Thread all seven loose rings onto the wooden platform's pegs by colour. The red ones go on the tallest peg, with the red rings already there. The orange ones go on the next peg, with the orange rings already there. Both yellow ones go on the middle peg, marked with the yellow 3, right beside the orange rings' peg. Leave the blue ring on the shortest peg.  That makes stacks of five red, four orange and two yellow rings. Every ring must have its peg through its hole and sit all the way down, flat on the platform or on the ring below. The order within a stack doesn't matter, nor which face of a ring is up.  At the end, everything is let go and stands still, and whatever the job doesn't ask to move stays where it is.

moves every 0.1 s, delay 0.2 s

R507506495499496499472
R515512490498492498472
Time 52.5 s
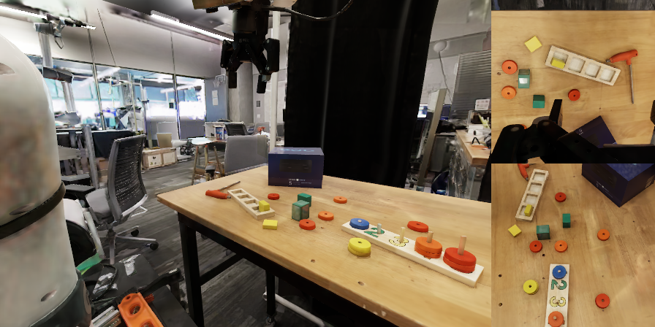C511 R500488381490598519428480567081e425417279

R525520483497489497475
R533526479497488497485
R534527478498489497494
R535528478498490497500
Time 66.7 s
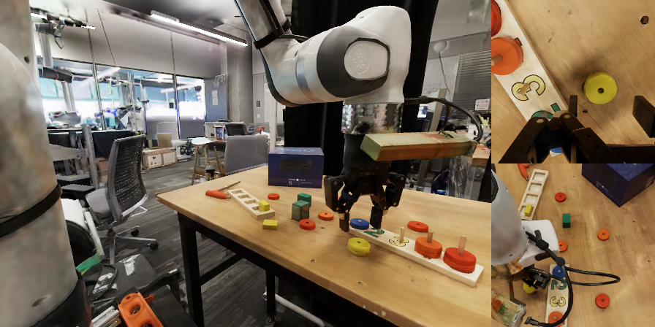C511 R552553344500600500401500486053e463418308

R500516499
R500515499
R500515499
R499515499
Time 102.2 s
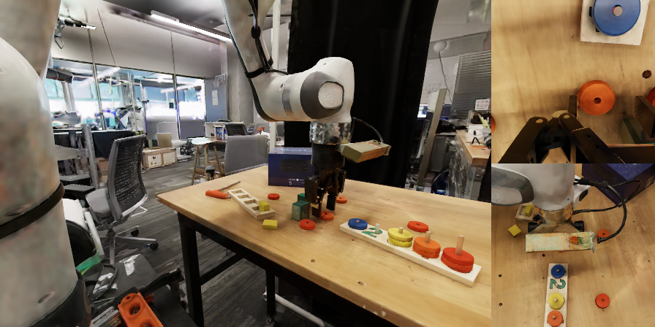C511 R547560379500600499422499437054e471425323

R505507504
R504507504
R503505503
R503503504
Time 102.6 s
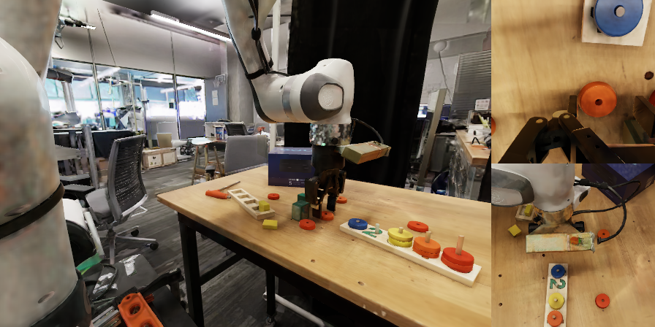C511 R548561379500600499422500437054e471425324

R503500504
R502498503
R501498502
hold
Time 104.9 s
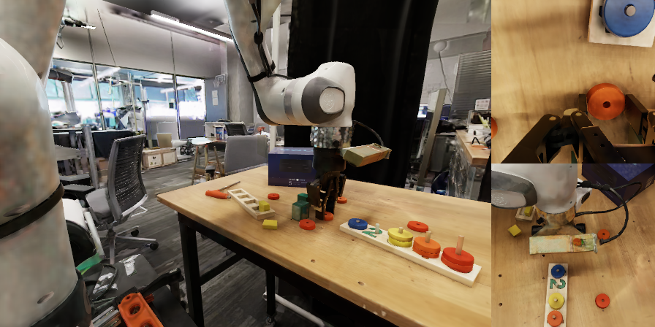C511 R549562380500600500423500436037e472426324

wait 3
R498494498
R496488497
R500473495
R505459494
R515449481500501499490
R523445467500502499490
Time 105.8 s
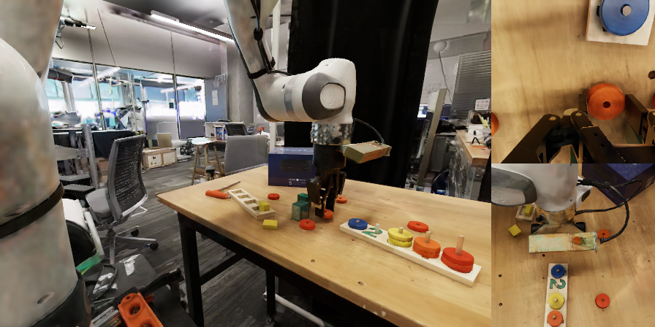C511 R549558380499600500423499436037e471424322

R528460456
R529475452499502499490
R528489453
R519498468
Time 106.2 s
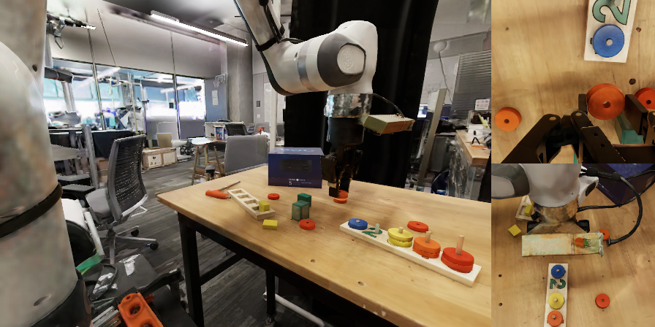C511 R556544371499600502421500438037e468421316

R519501470498501499490
R521501470
R526501464498501499490
R522502471
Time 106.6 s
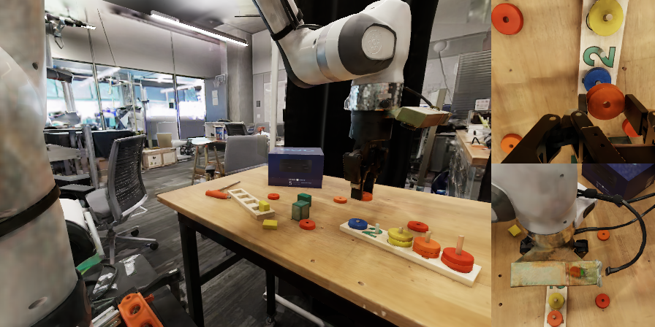C511 R562543361499600501420500440037e468421313

R525504469498501500490
R526505470498501500490
R527506469498502500490
R525506473
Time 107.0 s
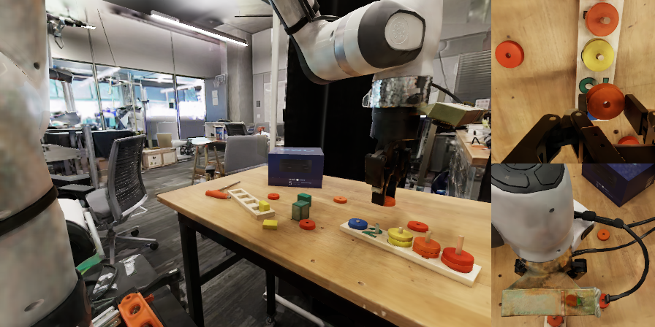C511 R568542351500600501420500441037e470421311

R522508477
R519509482
R516509485500501500490
R514509487
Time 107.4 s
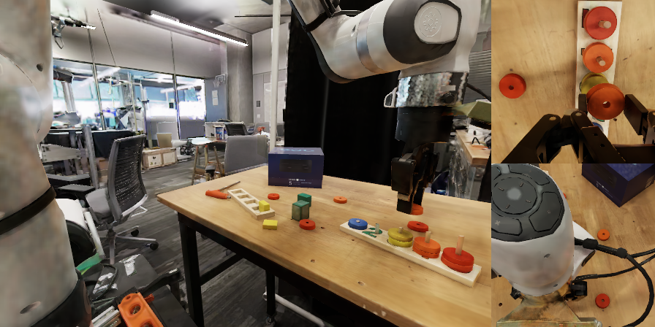C511 R574542343500600500419500442037e473422311

R513508489
R512507491499502500490
R510506494
R509508495
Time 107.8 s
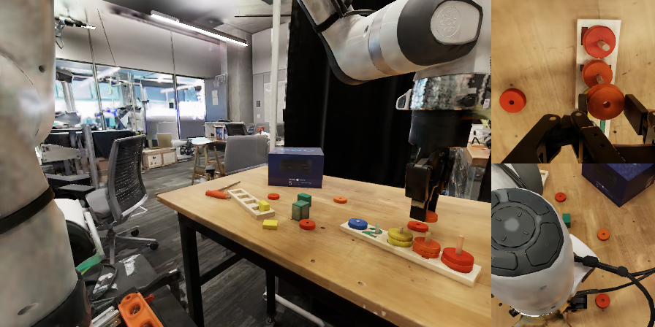C511 R577544339499600501418500442037e475423311

R508510495
R509511494
R508510495
R508508496
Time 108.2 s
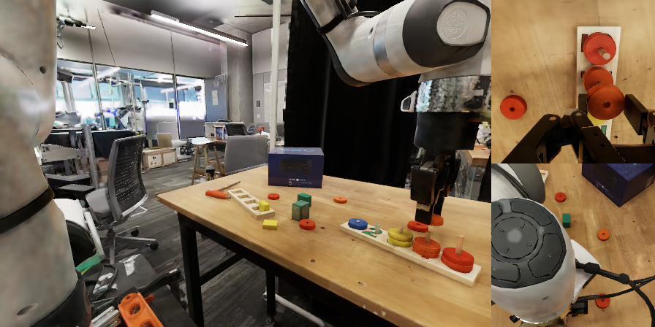C511 R578545338499600500418499443037e476424311

R507506498
R507505499
R507504499
R506504499
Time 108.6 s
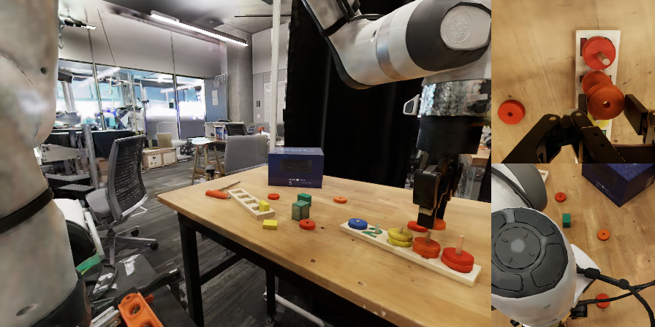C511 R578546337498600500418499443037e477424312

R505504500
R503503501
R502501502
hold
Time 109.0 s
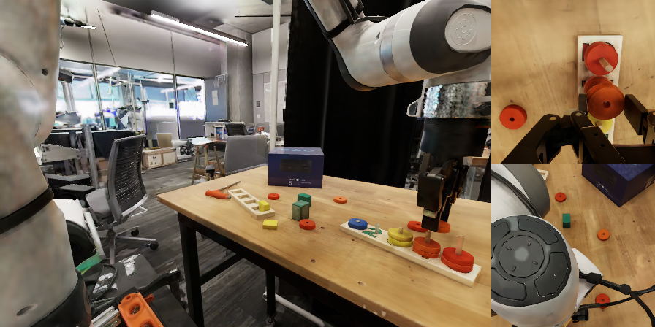C511 R579547337499600500417499444037e478425312

hold
hold
hold
hold
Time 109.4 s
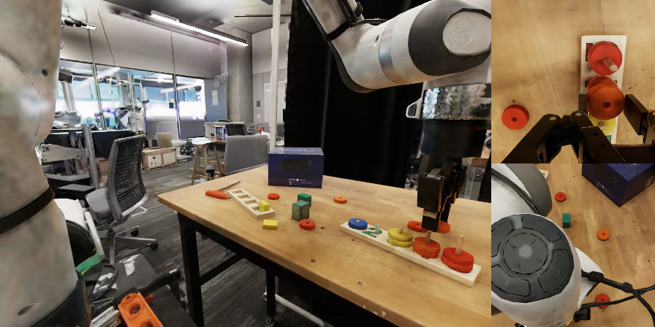C511 R580547337499600500418499443037e478425313

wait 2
R497501501
R496502501
R495503501
R493504501
R493505501
R492505501
R493504501
R494503500
R495503500
R495502500
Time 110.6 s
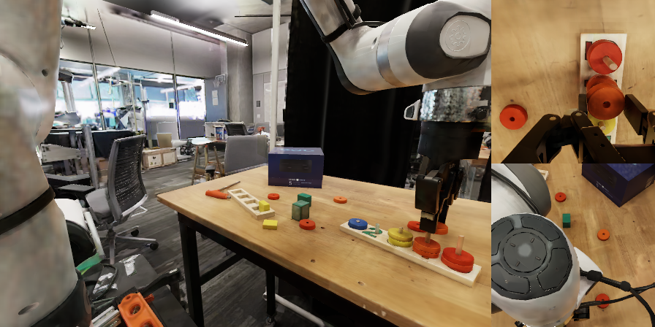C511 R579548338499600499418499443037e478425313

R495502500
R496500500
R497499501
R497499501
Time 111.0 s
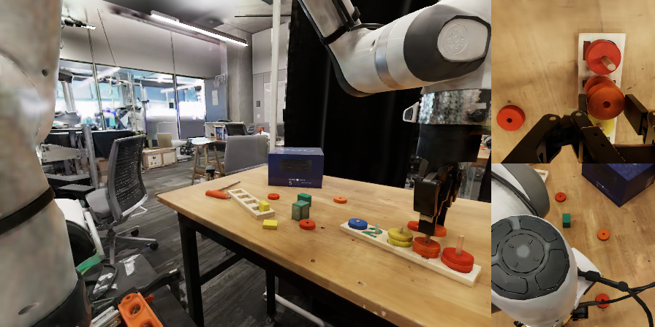C511 R579549337499600499418499443037e478425313

R497499501
R497499501
R498499501
hold
R501498500
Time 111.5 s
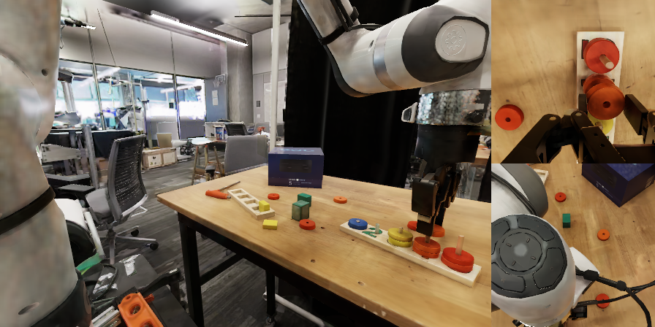C511 R578549338499600500418499443037e477425313

R501498499
hold
hold
R500501499
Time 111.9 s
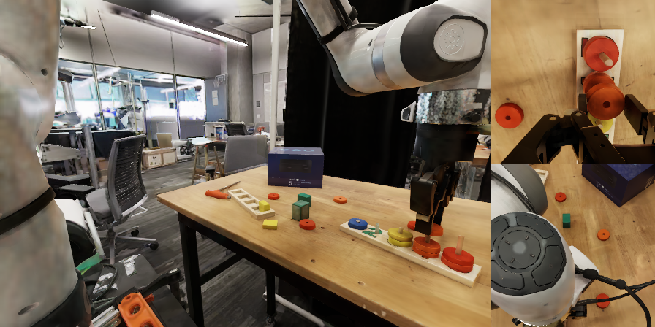C511 R578549338499600500417499444037e477424312

R500502499
R500503499
R501504499
R502505499
R502505500
R502505500
R502504500
R502504500
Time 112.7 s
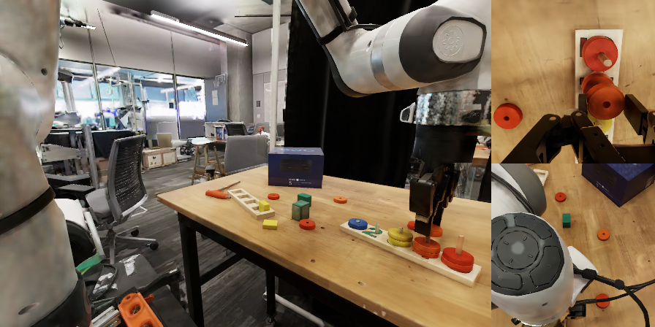C511 R577549338499600500417499444037e477424312

R502504500
R502504500
R502503500
R503503500
R503503500
R503503500
R503502500
R503500500
R503499501
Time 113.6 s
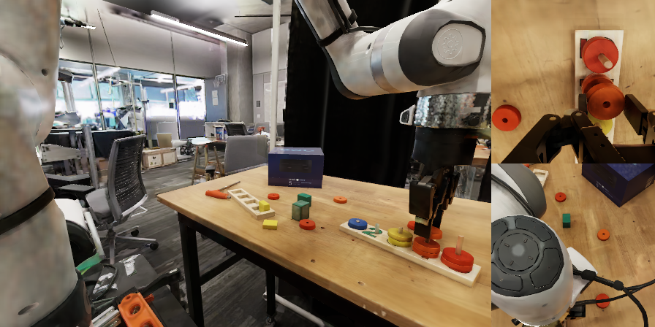C511 R577550337499600500417499444037e478425313

R502498501
R502499501
hold
hold
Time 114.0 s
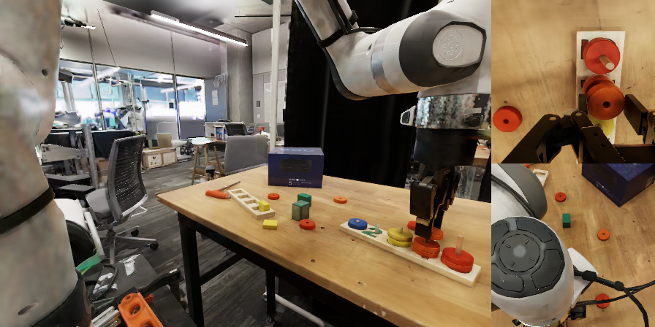C511 R578550338500600500417500444037e478425313

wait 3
R501501500
R502503501
R502505501
R501506501
R501507500
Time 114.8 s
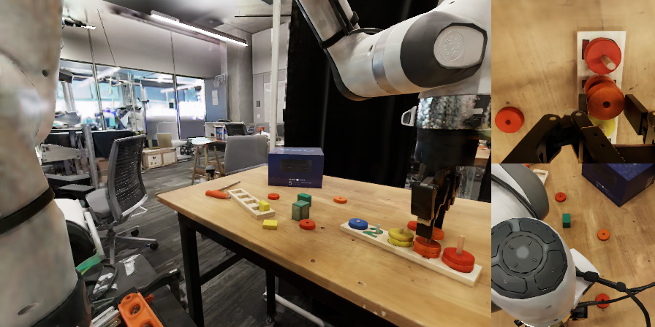C511 R578551338500600500417499444037e479425313

R501507500
R501506500
R501506500
R501504500501499498517
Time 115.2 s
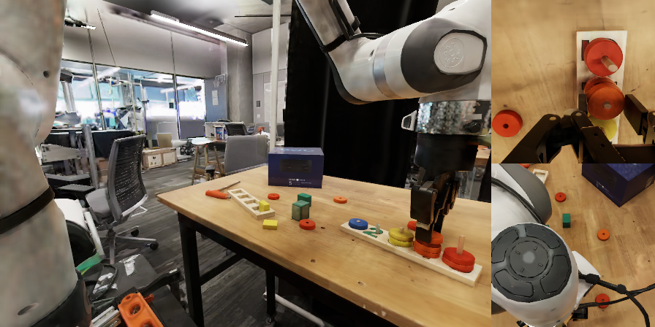C511 R578553338499600499417498444037e480426314

R501503500501499498517
R500502500501498499517
R499501500501498499511
hold
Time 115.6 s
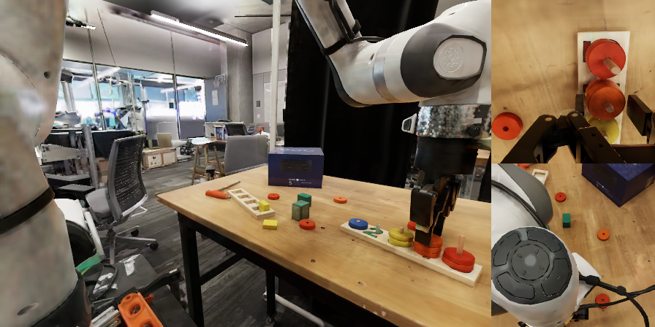C511 R579554338499600500417499444051e480426314

hold
hold
R498501499
R498501499
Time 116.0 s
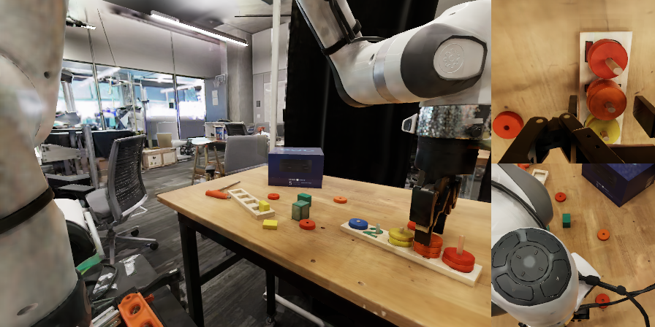C511 R579554338500600500418500443054e480426314

R498500499
R498499500
R498499500
R496492502
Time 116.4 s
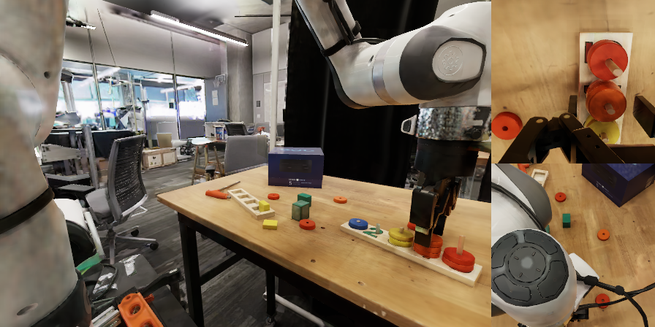C511 R579554338500600500418500443054e480426314

R493486504
R494481518
R494478531
R493481531
R492485536498502502500
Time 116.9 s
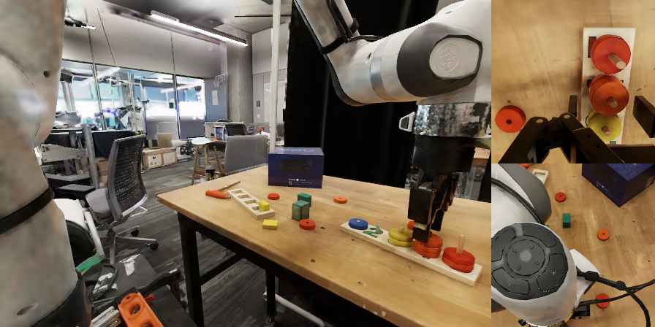C511 R579552342501600502419502442054e479426314

R493489539497502502500
R493492539497502502500
R494494542497502501500
R495497543496502501500
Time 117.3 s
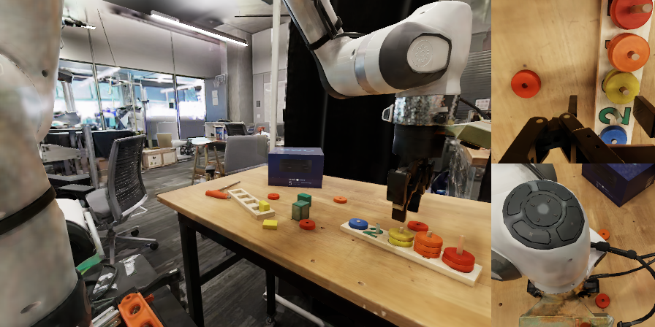C511 R576548354501600503419503442054e477425316

R497499541496502502500
R498501542496501502500
R500502543495501502500
R501502541495502501500
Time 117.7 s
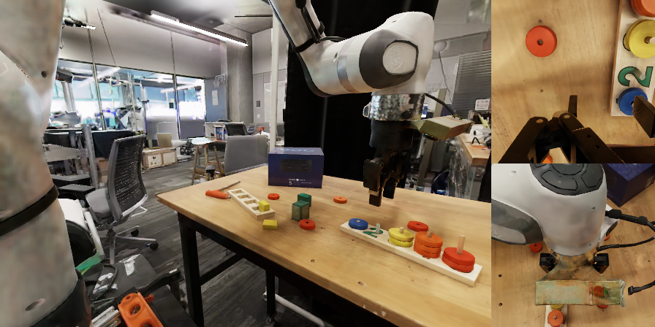C511 R573547368501600504419503442054e477426319

R501502543495502501500
R500502544495502501500
R500502542495501501500
R501503543495501501500
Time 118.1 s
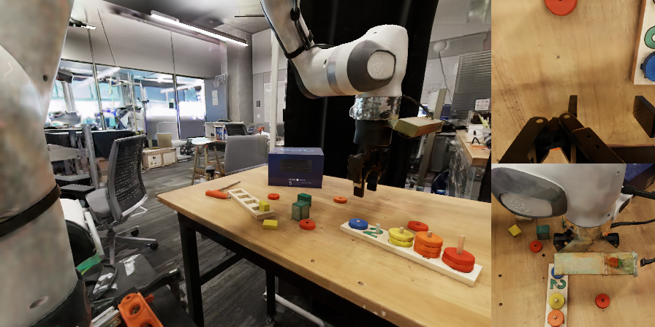C511 R570547383500600504419503441054e478429325

R501505544495502501500
R502506542495502500500
R502512537495502500500
R503515531495501500500
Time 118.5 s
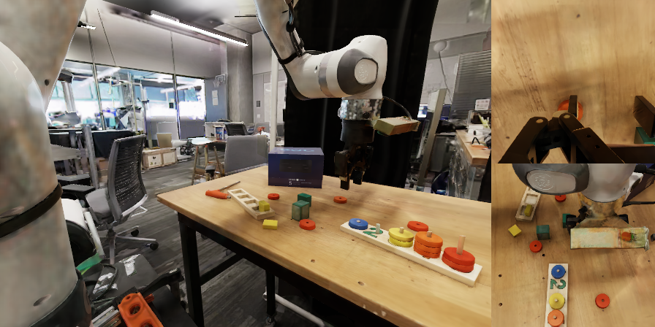C511 R568548396500600504419502441054e480432330

R504517524495501500500
R505516519495502500500
R505513515496502500500
R506509510496502500500
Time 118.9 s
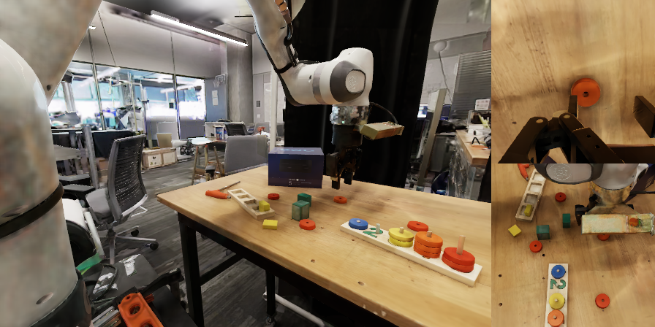C511 R567552403500600504419502441054e481436334

R505508507496502500500
R505508505496502500500
R504510504496502500500
R504511505496502500500
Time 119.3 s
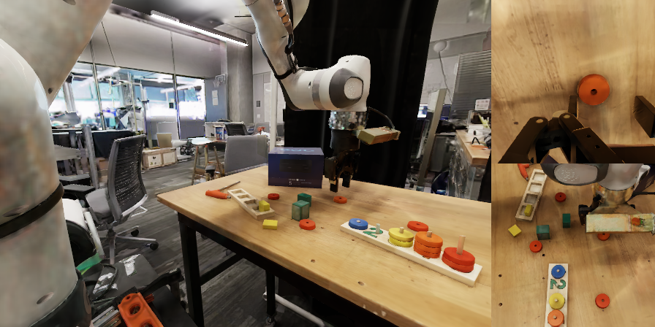C511 R568554405499600503419501441054e483438336

R504512505496502499500
R504511505496501499500
R505508505497501499500
R505505504497501498500
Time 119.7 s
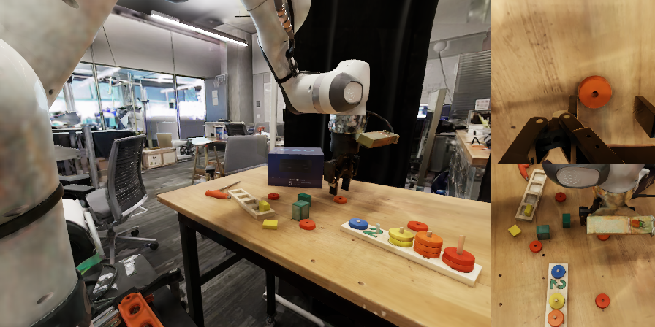C511 R567557406498600502419500441054e484439336

R506503504497502498500
R506502503497502498500
R506502503497502498500
R506502503497501498500
R505503503497501499500
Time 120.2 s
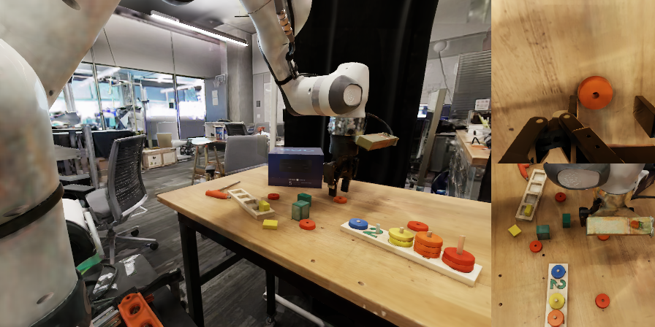C511 R567558406499600502419500441054e484440337

R503503502
R502502499
R501500497
R500498496
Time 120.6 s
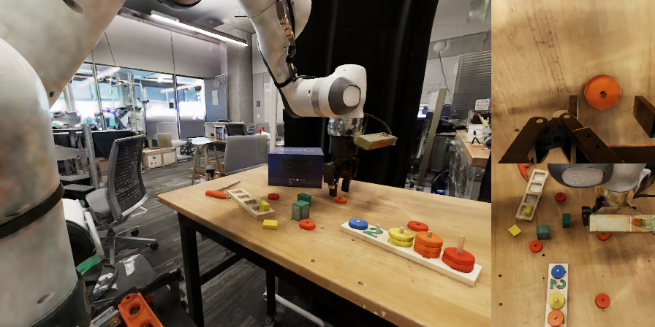C511 R569559408500600501419500442054e485441338

R499497497
R499498498
R498499499
R498499499
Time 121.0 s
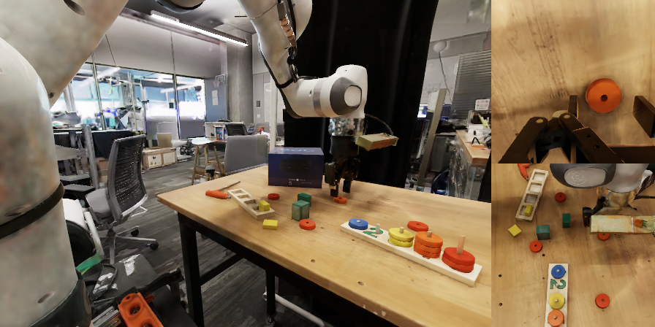C511 R569558407500600500418500442054e485442339

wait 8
R499502499
R498505499
R498508499
R498511500
R499513500
R500512502
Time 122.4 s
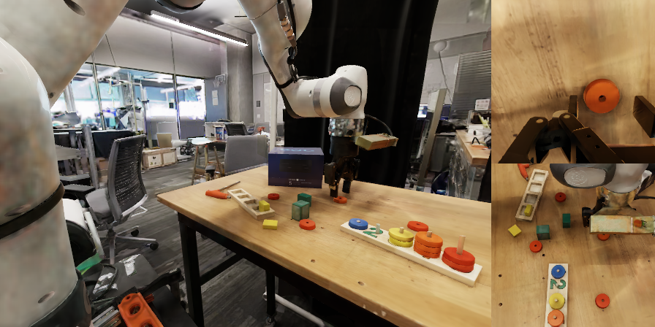C511 R568559406499600499418499442054e485442339

R501510503
R502509504
R503507504
R503507504
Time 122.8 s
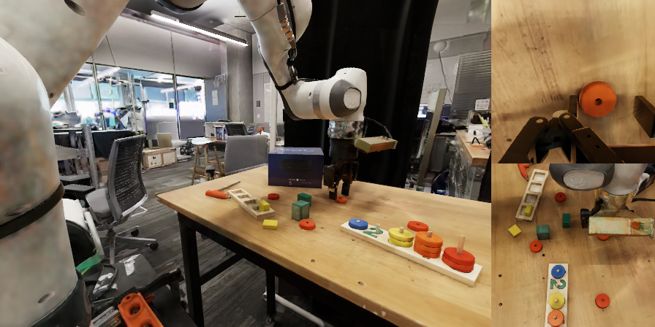C511 R568560406498600498418498442054e485442339

R503506504
R502505503
R501503502
hold
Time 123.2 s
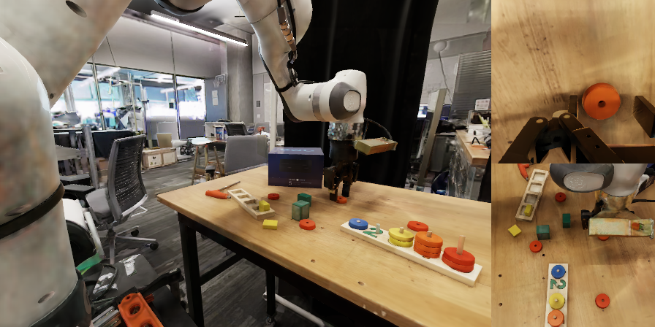C511 R569562406500600499418499442054e485443339

hold
R499498501
R499498501
R499498501
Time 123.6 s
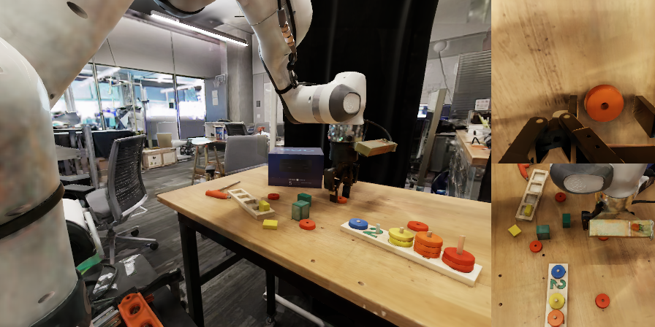C511 R568562407500600499418499442054e485443339

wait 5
R500498500501500500460
R500498500501500500460
R500499499501500500460
R499499499500500500460
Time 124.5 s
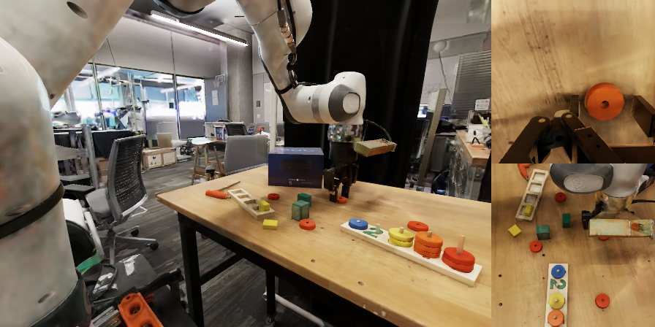C511 R569562407500600500419500442039e485443339

R499500499500500500464
R499500499500500500464
R499500499500500500464
hold
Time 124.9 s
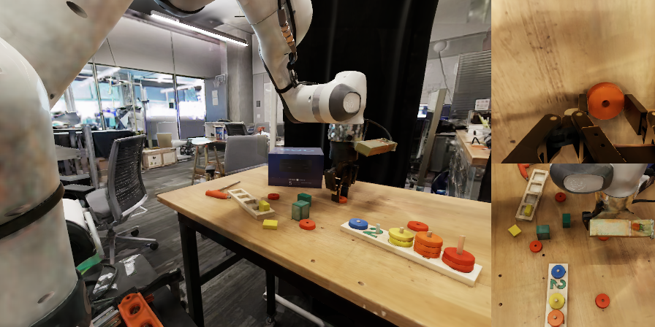C511 R569562407500600500419500442036e485443339

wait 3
R497494497
R495489496
R498474494
R501461492
R503453477
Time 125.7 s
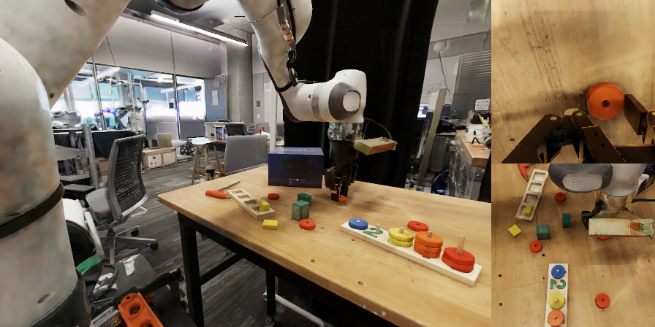C511 R568560407500600501418501442036e484441338

R504450462
R504463450
R503477444497500501490
R501489445497500501490
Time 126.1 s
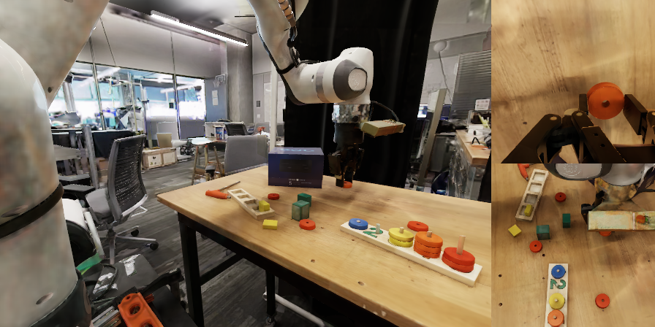C511 R571546401501600503418502442036e482435332

R500497446497499501490
R501500448497499501490
R503500451
R505499451
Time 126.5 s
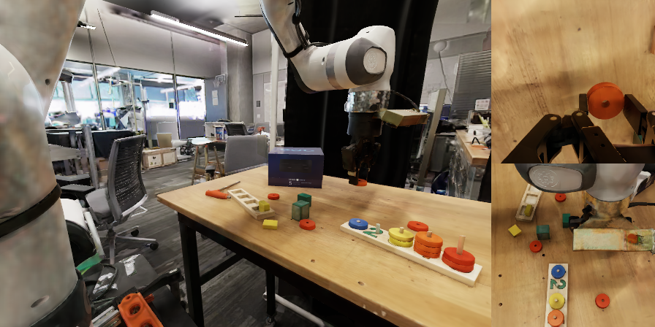C511 R572543385499600502418500442036e479430325

R506499451
R506498452
R506498452
R507498451
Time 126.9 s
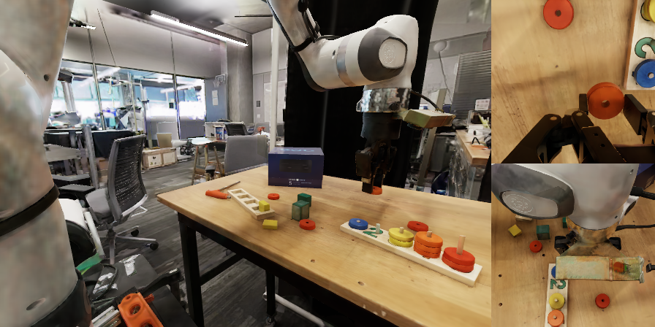C511 R574544371498600501418499442036e478427320

R507498453
R507499452
R507499454
R506499457
